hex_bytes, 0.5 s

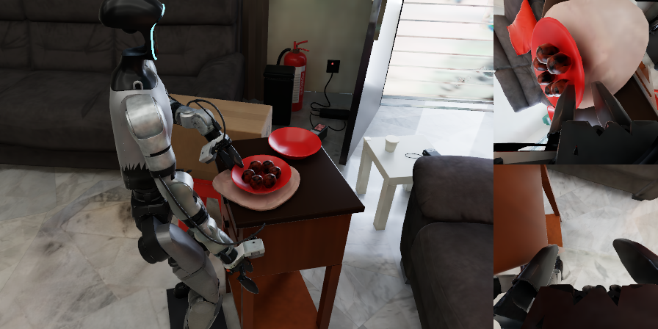R 17 929 708, 57 82 -8, 13 -19 -97, 78. L -29 719 954, 59 73 -35, -64 68 35, 23. Camera 1509, 0 60 80, 100 0 0

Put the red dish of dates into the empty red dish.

8008008008008008000008017FF80B8037F67FAFFF
